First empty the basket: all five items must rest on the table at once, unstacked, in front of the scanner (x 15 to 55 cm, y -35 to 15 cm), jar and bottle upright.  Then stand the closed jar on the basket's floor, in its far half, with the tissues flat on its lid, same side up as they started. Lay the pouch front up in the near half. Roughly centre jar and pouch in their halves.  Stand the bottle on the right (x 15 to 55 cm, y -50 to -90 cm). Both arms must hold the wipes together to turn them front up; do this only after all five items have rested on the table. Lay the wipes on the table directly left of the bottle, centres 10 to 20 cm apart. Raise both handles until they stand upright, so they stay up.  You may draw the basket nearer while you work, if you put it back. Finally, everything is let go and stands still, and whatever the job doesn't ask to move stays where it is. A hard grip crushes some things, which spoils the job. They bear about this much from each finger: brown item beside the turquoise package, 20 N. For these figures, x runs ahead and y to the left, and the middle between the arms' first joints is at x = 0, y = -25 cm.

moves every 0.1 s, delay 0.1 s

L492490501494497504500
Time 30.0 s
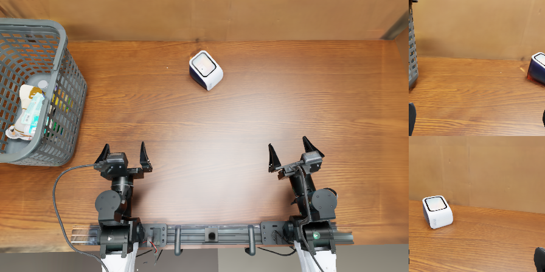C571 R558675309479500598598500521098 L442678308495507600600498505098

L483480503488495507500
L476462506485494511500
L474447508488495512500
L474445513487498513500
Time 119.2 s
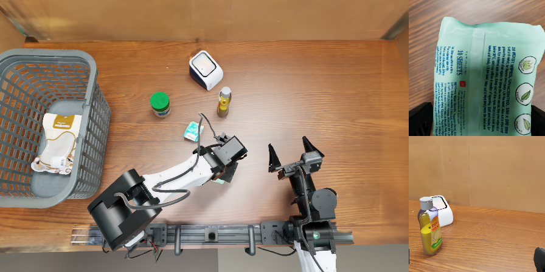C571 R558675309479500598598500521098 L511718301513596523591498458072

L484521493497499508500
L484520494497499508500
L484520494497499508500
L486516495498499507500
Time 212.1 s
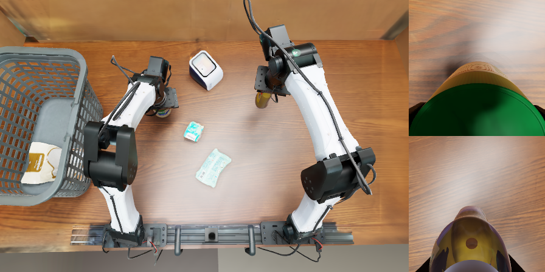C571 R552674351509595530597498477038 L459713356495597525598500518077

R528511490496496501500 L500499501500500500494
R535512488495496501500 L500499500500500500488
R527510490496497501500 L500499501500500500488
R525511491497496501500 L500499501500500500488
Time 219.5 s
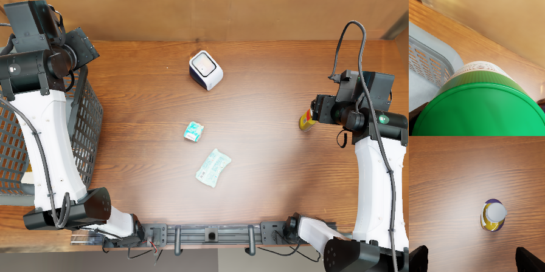C571 R582664331504580560599503490084 L416630353477569568586482547068

R475493496512487499512 L456505498498493503500
R482497497508490500500 L469507502498496502500
R482497496508489500500 L471519504495497500500
R480496497509489499500 L467532505491497499500
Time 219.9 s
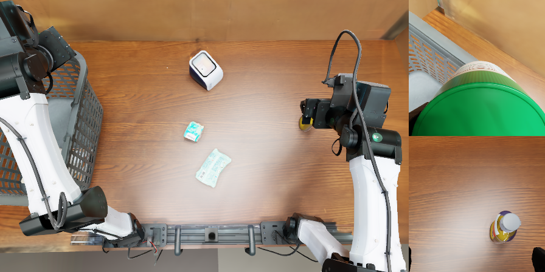C571 R578661331500573569600502498095 L406628350470567568583483554068

R477494496511487499500 L460540503488495499500
R481495496508490499500 L471535505490497498500
R488499497504493499500 L475539504489498497500
R491503499501495499500 L475543502488499497500
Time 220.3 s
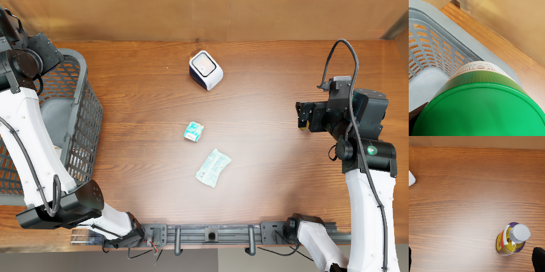C571 R574659330495566575600501506095 L397634349467572561579486560068

R493503499500496499500 L470552500485498495500
R494503499500496500500 L477548502486499495500
R495503499501496500500 L480553502486500494500
R495503499501497500500 L481554502486500494500
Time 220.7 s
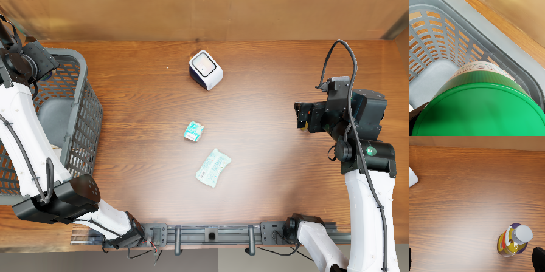C571 R573659330494566575600501507095 L390643348467578553577490564068

R497501499 L478561498484500493500
R498499500 L483556500486500493500
L485560498485501492500
L486560497485501491500
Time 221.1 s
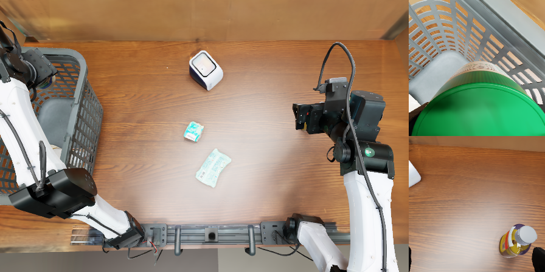C571 R572660330493566575600501509095 L386651347468583546575493566068

L483567495484501490500
L487559497486501491500
L489560497486501491500
L491561496487502491500
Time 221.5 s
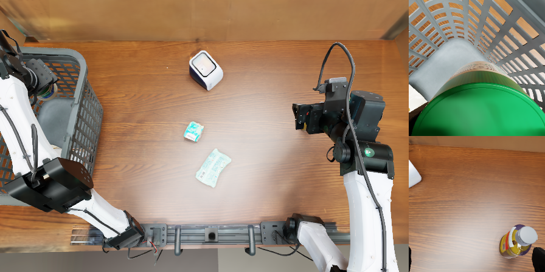C571 R572660330492566575600501509095 L381662346471589536574497568068

L489568494486501490500
L491559495488501491500
L493559497489502491500
L493561497490502491500
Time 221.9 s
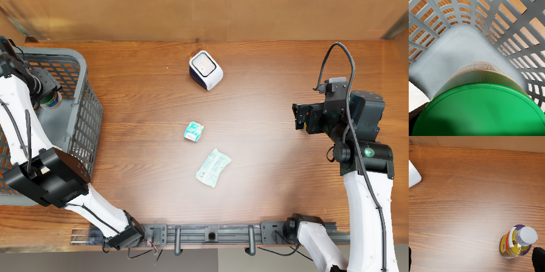C571 R572660330492566575600501509095 L379674344475593528573500568068

L492569496489502491500
L495561494490501491500
L499558494492501492500
L500553496494502493500
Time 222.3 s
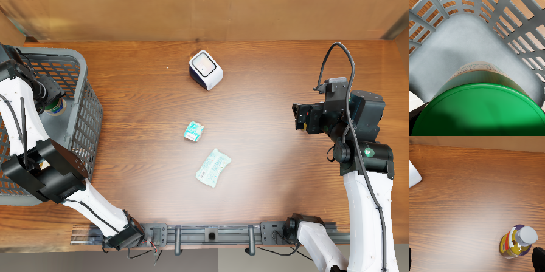C571 R572660330492566575600501509095 L376685345477595523573501568068

L501553495494502493500
L502550493494502493500
L502549493494501493500
L502546492494501493500
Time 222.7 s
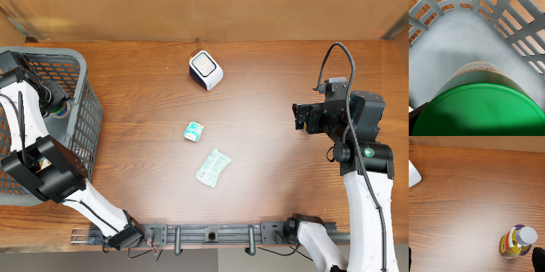C571 R572660330492566575600501509095 L376692345478595523573501568068

L502543493495501494500
L503540492494501494500
L503539492494501493500
L503538492495501494500
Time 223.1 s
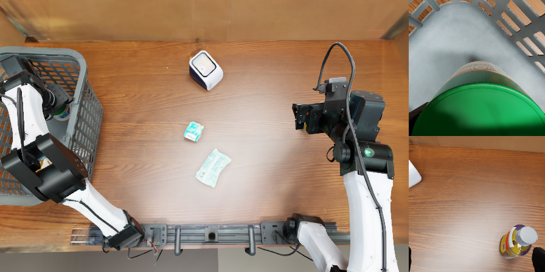C571 R572660330492566575600501509095 L376696345478595523573501568068

L503538492495501494500
L504537491494501493500
L503534492495501494500
L502533493495501494500
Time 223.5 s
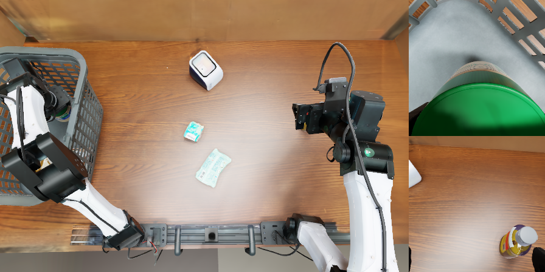C571 R572660330492566575600501509095 L376698345478595523573501568068

L503533492494501493500
L503532492494501493500
L503531492495501494500
L503529492495501494500
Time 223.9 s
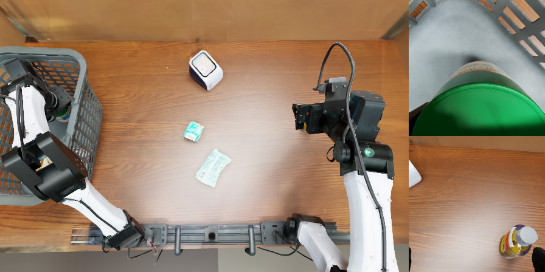C571 R572660330492566575600501509095 L376699345478595523573501568068

L503528492495501494500
L503524493495501495500
L503516495497501496500
L502507498
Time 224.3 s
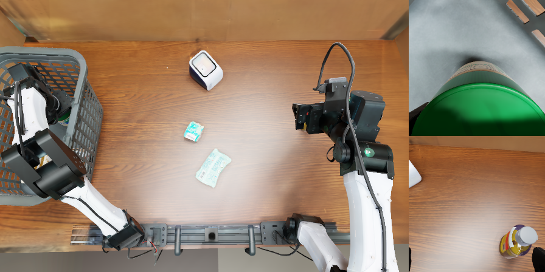C571 R572660330492566575600501509095 L376705343482597519573500568068

hold
hold
hold
L500500499500500500521
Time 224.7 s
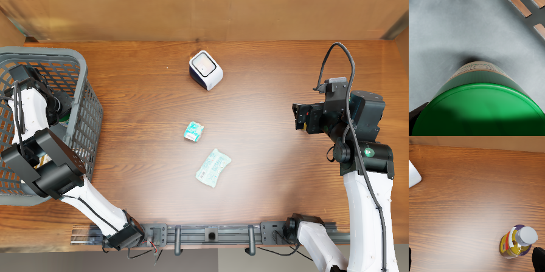C571 R572660330492566575600501509095 L377706343483597519574500567068

L500500499500500500521
L500500499500500500512
hold
hold
